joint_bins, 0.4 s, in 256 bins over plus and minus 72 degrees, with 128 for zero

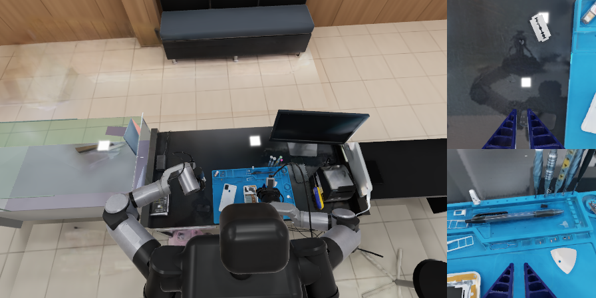R joints -33 -55 73 -120 13 72 9, 383 -206 43, 77 -5 -64, -8 -100 -2, 12. L joints -60 60 -60 -113 64 82 22, 360 181 111, 17 1 -98, 1 -100 0, 13. Camera 30 36 1225, 45 -1 -89, -5 -100 -1

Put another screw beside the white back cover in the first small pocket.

114 148 111 127 71 158 116 33 128 128 128 128 128 128 128 33
